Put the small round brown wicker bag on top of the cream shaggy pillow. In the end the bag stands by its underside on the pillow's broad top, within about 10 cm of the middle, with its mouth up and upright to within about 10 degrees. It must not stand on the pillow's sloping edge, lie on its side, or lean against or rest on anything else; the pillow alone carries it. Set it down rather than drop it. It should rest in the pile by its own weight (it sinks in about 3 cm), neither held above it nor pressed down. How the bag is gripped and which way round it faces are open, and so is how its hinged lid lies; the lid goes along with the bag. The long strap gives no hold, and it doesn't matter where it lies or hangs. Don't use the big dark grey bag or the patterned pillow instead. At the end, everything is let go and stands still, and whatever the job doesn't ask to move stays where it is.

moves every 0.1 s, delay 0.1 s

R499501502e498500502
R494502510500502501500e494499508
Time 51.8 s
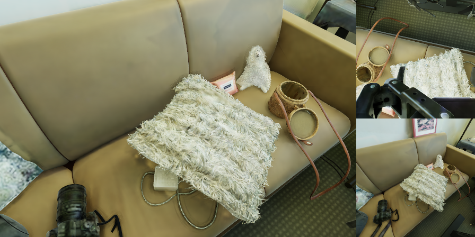C552 R574536288530595506429526434088e635431205

R488505521501504503500e487497518
R480508537501508506500e479496531
R474513555502511507500e471497545
R471519571502514509500e464499560
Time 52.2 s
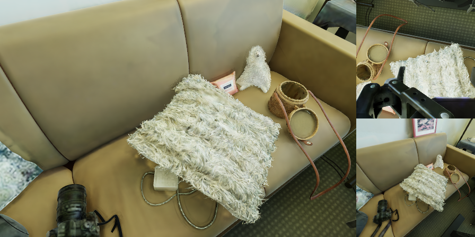C552 R571537294526596506426524438088e632430211

R470527585502517509500e459503574
R473536598502520510500e457510585
R478545610503522510500e457518594
R486556619504524509500e459529600
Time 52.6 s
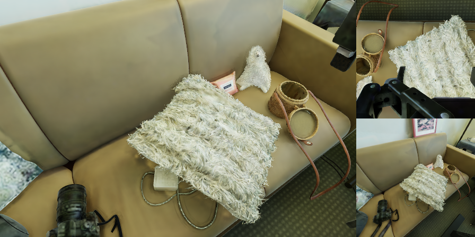C552 R565546319514599505413515453088e623432229

R495566624505525509500e464540604
R497550591504518506500e476533578
R504557591504519506500e482541577
R513563596506521506500e487550577
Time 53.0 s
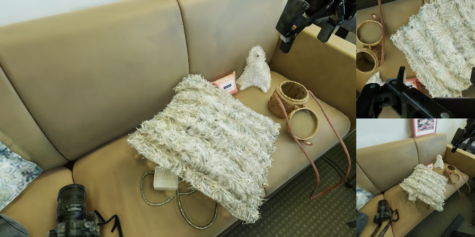C552 R567564348507600506404509473088e616441254

R528575607508524507500e492562582
R525560583506518504500e495550563
R534569581507518504500e500559563
R540574579508520504500e504566560
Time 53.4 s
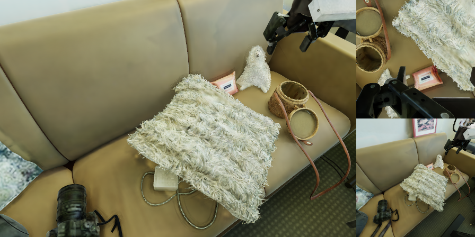C552 R578583372503599511400504494088e615455274

R551583580509522504500e509574559
R561590576509522504500e513582556
R563591567509520503500e516584549
R559585556509518503500e517581540
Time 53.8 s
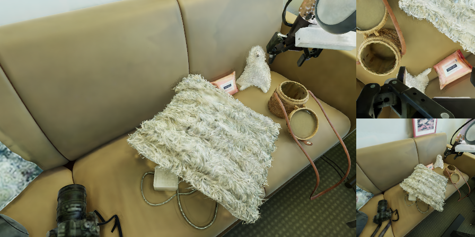C552 R596608390502599517401500516088e619473288

R551574545509515502500e516573530
R541559536508512501500e514562522
R531544529507509501500e511549514
R519527523505507501500e507534509
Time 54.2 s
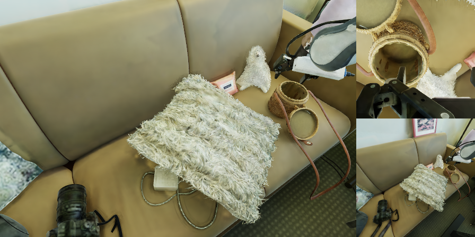C552 R612630397503597522404496529088e624491296

R510512519504504500500e503521505
R503502515503502500500
R501497512503501499500
R501496510
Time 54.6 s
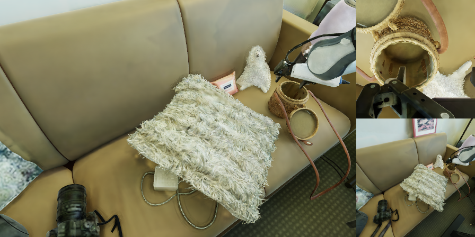C552 R614634400503597524405495531088e625497298

R501498508
R501498507
R501499506
R501500504
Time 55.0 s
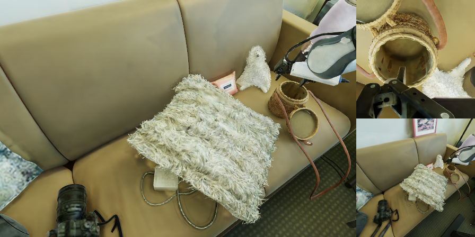C552 R614633401504597525405495532088e625497298

R501501503
hold
hold
hold
